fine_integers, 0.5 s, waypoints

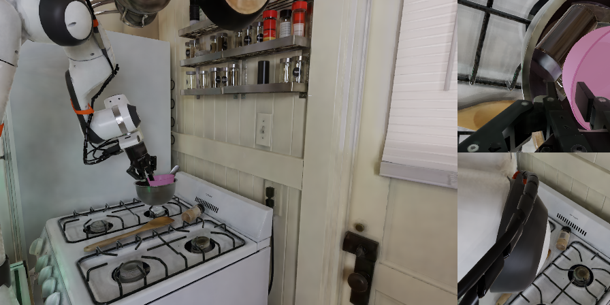R 501 330 154, 32 -9 -94, 91 30 28, 24. Camera 77 -646 463, 64 75 -18, 76 -64 2
50055,33039,15365,16821,22656,1765,2354

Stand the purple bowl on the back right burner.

50274,33723,14776,16795,22758,2108,2420
